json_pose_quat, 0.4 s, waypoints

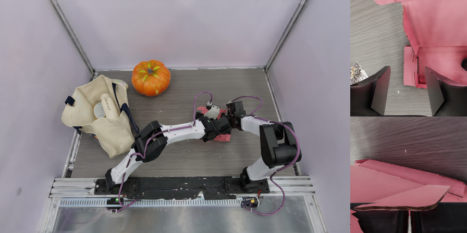R 286 -188 17, 37 41 -84, -22 -84 -50, 0. L 291 -96 60, 73 9 -68, -18 -93 -31, 56. Camera -168 12 962, 50 1 -87, -1 -100 -2
{"right": {"position": [0.286, -0.188, 0.017], "rotation": [0.240, -0.946, 0.155, -0.154], "gripper": 0.000}, "left": {"position": [0.291, -0.096, 0.060], "rotation": [0.112, -0.904, 0.145, -0.387], "gripper": 0.056}}

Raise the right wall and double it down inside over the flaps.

{"right": {"position": [0.278, -0.194, 0.009], "rotation": [0.222, -0.951, 0.159, -0.143]}, "left": {"position": [0.291, -0.092, 0.058], "rotation": [0.120, -0.905, 0.143, -0.383]}}
